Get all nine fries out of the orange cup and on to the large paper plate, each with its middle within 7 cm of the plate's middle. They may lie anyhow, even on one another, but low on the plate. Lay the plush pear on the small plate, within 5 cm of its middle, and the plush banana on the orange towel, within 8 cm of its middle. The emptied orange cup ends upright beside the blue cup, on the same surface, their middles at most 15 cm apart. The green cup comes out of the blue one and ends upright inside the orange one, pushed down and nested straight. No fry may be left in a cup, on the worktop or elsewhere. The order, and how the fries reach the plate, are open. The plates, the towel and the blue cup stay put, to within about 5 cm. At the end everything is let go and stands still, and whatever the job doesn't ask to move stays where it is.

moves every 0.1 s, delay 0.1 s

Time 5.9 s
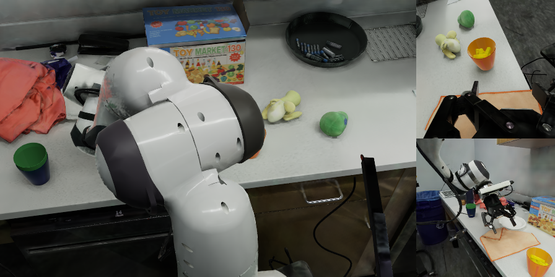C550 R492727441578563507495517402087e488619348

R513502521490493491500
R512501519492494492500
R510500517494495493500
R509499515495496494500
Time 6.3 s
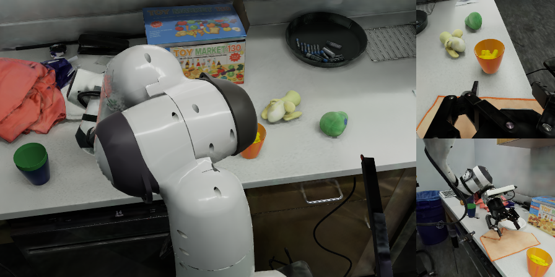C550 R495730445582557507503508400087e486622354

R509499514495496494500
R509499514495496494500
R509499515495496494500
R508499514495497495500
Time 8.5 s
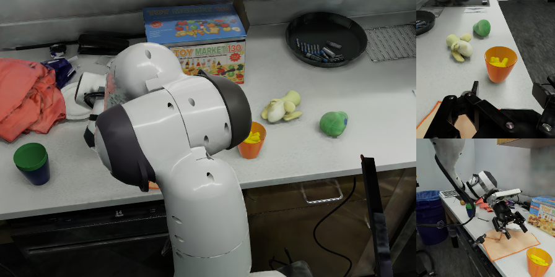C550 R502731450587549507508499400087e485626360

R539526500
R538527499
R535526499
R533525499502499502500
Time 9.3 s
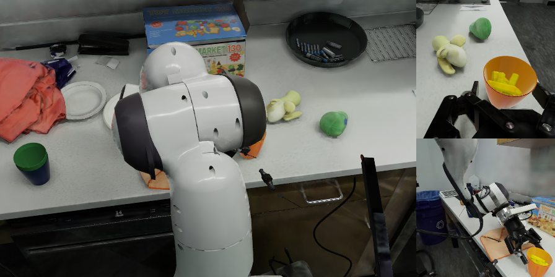C550 R523742452587549506509497400087e490628365

R504510497503500503500
R501507497503500503500
R499506497503500502500
R498506497503500502500
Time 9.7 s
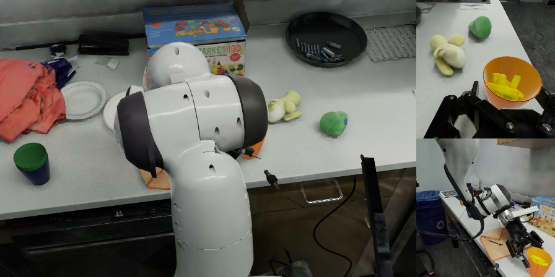C550 R525743452587549506509497400087e490628365

R498506497503500502500
R498506497503500502500
R499505497502499502460
R500503497502499501460
R500500498501500501460
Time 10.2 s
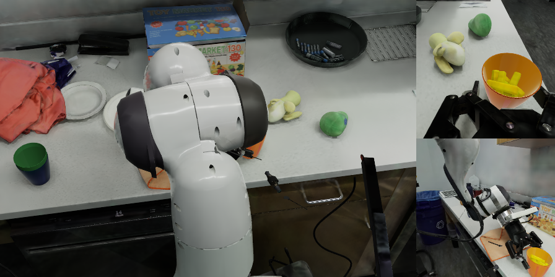C550 R524745452586550507509498400080e490628365

R500498499501500501460
R500498499500500501460
R500498499500500501460
R500498499500500500460
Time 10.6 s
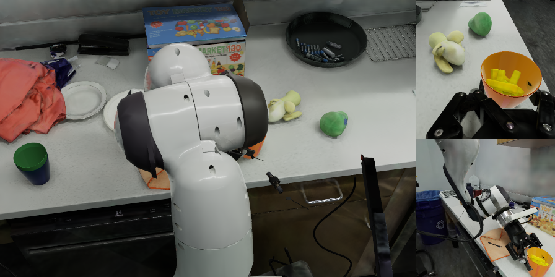C550 R525745452586550508509499400069e491628365

R500498499
R500498499
R500498499
hold
R499487500
R498476501
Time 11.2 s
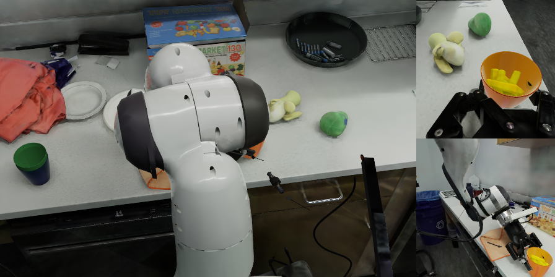C550 R525745452586550508509500400069e491627364

R493464502
R489456502
R490465499
R491479497497501500490
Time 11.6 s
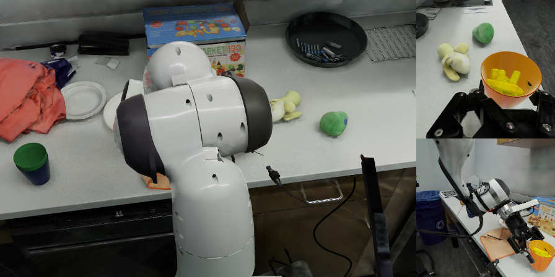C550 R524736454586550510510502401069e491625360

R494491496496502500490
R496499495496502500490
R497501494496502500490
R497501495496502500490
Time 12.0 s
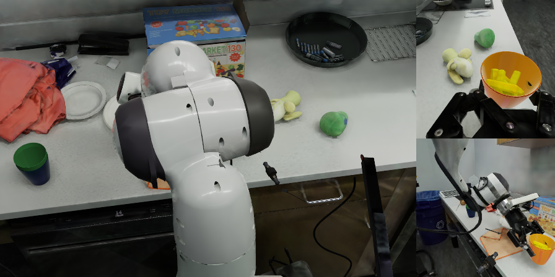C550 R523732454586550510511503401069e491623358

R497501497497501500490
R497501499
R498500501
R499500502
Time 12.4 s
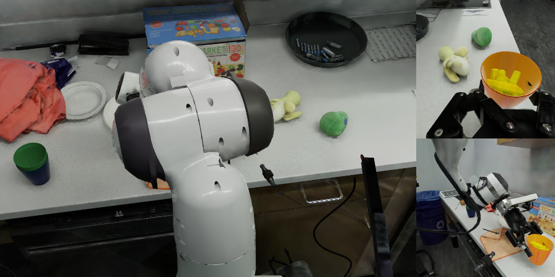C550 R522732452586551508510500400069e491623358

R500500503
R500500503
R500501502
R500502502
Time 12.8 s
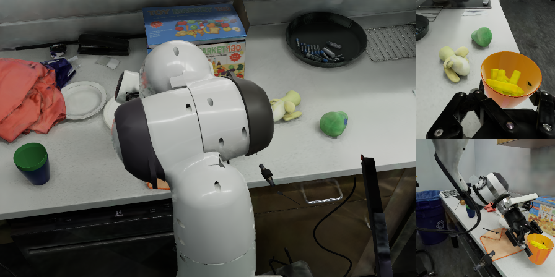C550 R522732452586551508510500400069e491623358

R500502501
hold
hold
hold
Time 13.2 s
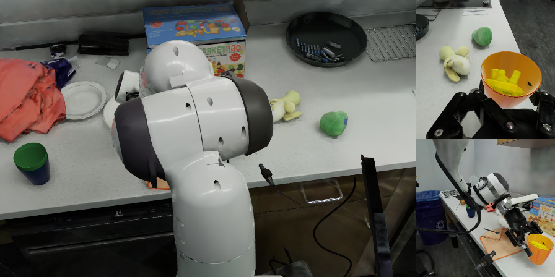C550 R522732453586551508510499400069e491624358

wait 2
R490500506503501501490
R479500513506501502490
R467501520509501503490
R460502524512501504490
R457504525513501504490
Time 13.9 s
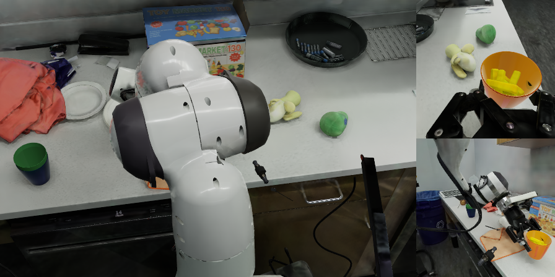C550 R516732456584553510510504401069e490624359

R457504525513502505490
R458504526513502505490
R459504527513503505490
R459504527513503505490
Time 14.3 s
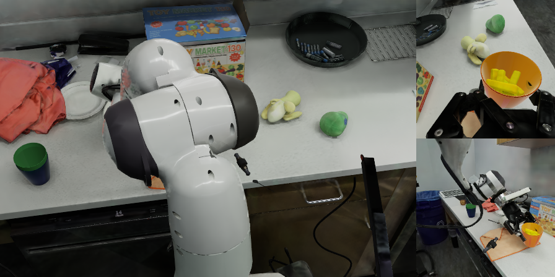C550 R503732463582555516509516402069e487627362

R458504527513503506490
R458504527513502506490
R458504528513502506490
R458504528513502506490
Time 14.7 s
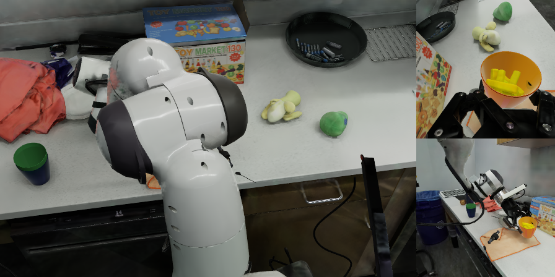C550 R491733471579558522507528404069e483630366

R458505529513503506490
R457505529513503507490
R457505529512503507490
R457505529512502507490
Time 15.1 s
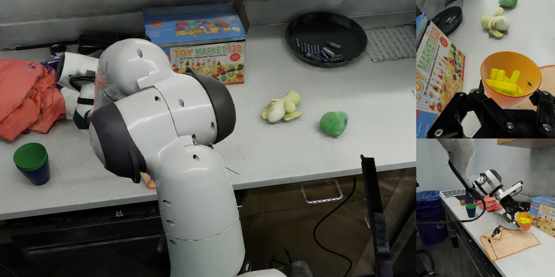C550 R479733478576559528503539408069e479634369

R457504529513502507490
R456505530513502507490
R456505530513502507490
R455505531513502507490
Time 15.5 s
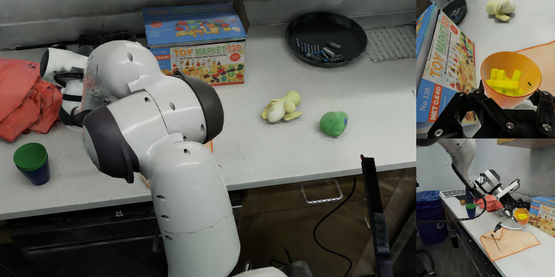C550 R466733485572561533499548412069e475639372

R456505532513502507490
R455504532513502507490
R457504531512502507490
R468503525510502505490
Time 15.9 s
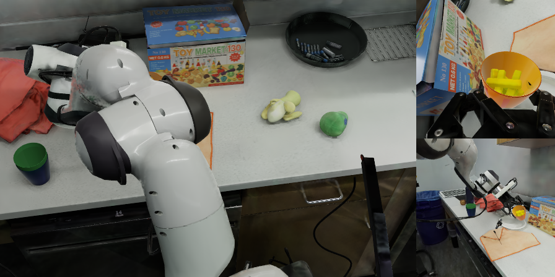C550 R454734492569562538494557418069e470645376

R472503523509502505490
R476502521508502504490
R478501519508501504490
R480501516507501503490
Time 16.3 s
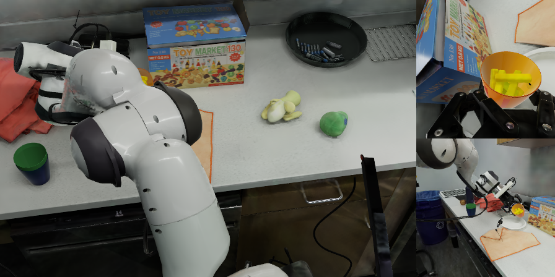C550 R446735497566563542490562422069e467651378

R484501513506501502490
R486500512506501502490
R488500511505501502490
R489499510505501501490
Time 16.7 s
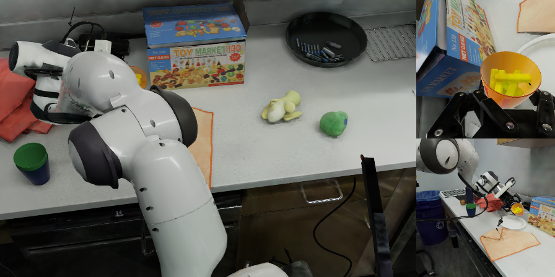C550 R441735500564563544488565425069e465654380

R489499509505501501490
R489500509505501501490
R490500508505501501490
R492499507504501501490
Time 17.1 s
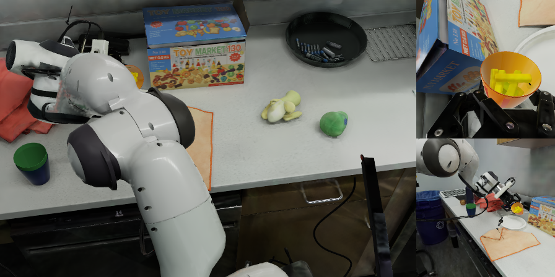C550 R439735502563563545487566426069e464657380

R495499505503500500490
R497499504503500500490
R498499503
R498499503
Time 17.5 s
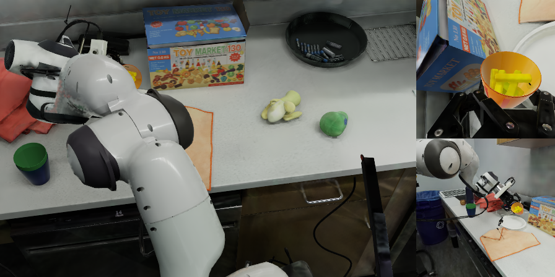C550 R438736503563563545486567427069e464658381

R498499503
R498499503
R498499503
R499498503
R500498503
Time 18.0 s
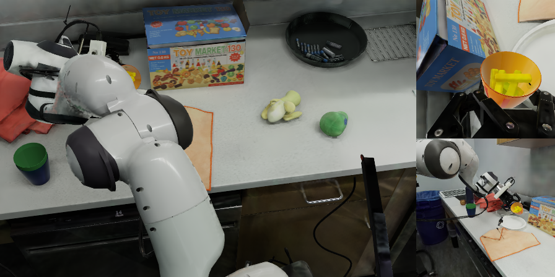C550 R437736503563563546485567428069e463658381

R501498503
R501499503
R500500502
hold
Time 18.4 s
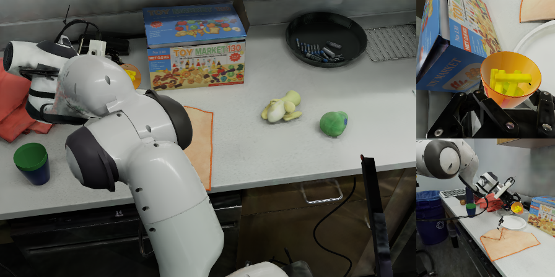C550 R437735503563562546486568428069e463658381

hold
hold
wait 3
R500501501504502505490
R500502502508504510490
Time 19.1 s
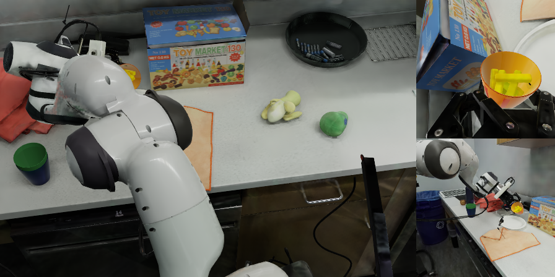C550 R437735503563562547486569429069e463658381

R501504502512506515490
R503505500513508518490
R506504496513508519490
R507501493513508520490
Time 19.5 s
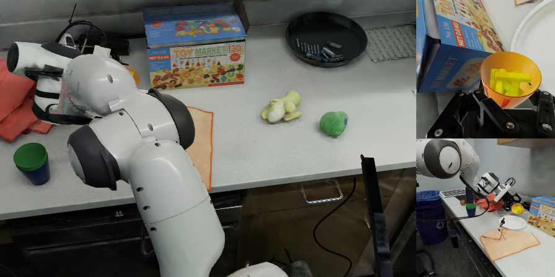C550 R435738507557564551471574439069e464657381

R508499491513508520490
R509498488512508519490
R510498486511507518490
R510498484510506517490
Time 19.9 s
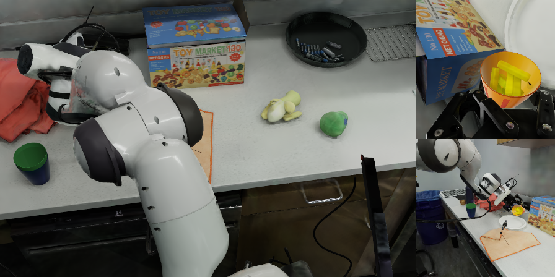C550 R435739508547567557452574453069e468653380

R511498483510506517490
R512497482510506516490
R512497482509505515490
R512496482509505514490
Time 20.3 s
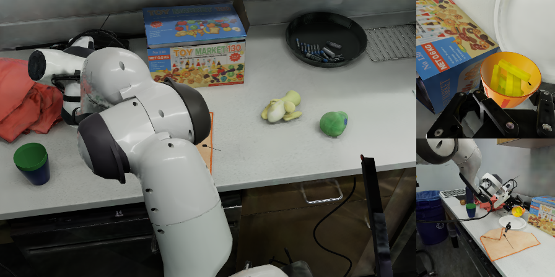C550 R435740508539567563437569465069e471648378

R512496482509505513490
R512495482509505513490
R512495482509504512490
R511494482509504511490
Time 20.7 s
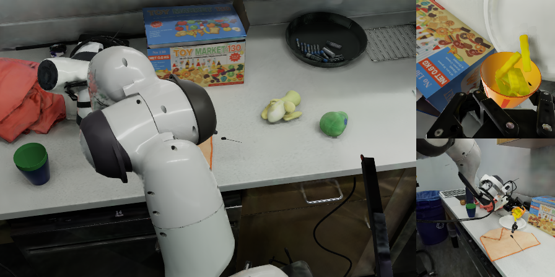C550 R436740507533565568427563475069e473644376

R511494482509504510490
R510493481510504510490
R510492481510504510490
R510492481510504510490
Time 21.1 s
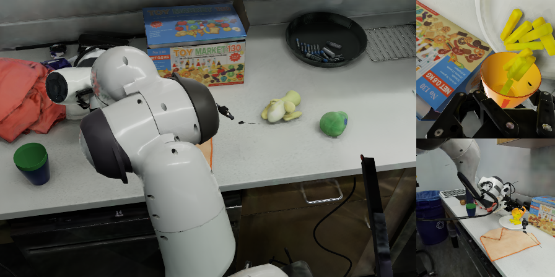C550 R438739506529560574420557484069e474641374

R510491481511504511490
R510491482512504511490
R510490482512503512490
R510490482513503512490
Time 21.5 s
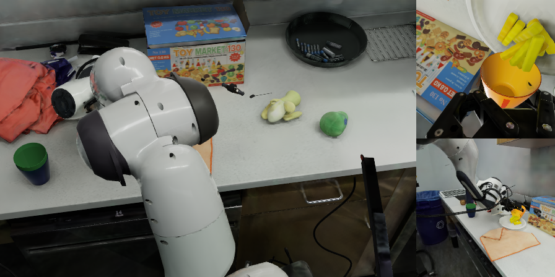C550 R439738504525553581414550494069e473639371

R511489482513503513490
R511489482514503514490
R511488482514503513490
R511487483513503511490
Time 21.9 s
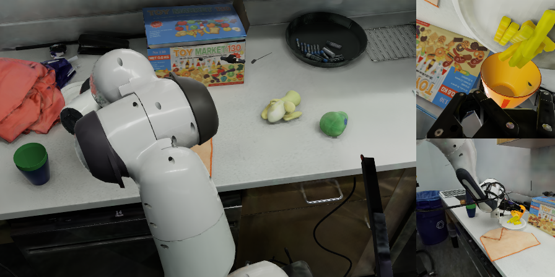C550 R440737503520544587408538502069e473637369

R509488485509502507490
R508490487505502504490
R507490489503502502490
R507491490
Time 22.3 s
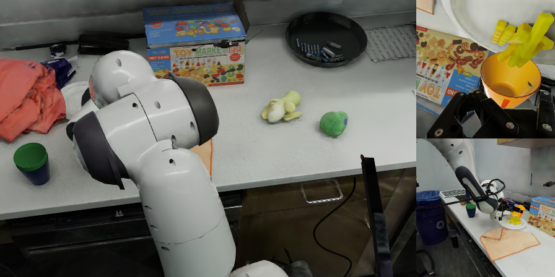C550 R441736501518538591405530506069e473636368

R507491490
R507492490
R506493491
R504495493
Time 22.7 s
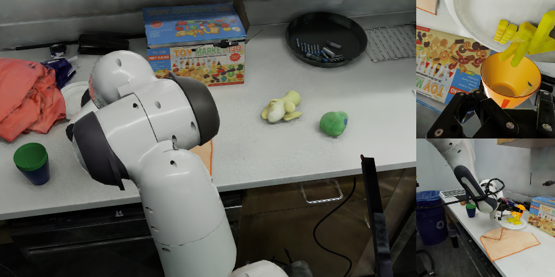C550 R442735500519537591405530507069e474635367

R503497496
hold
hold
R499502502
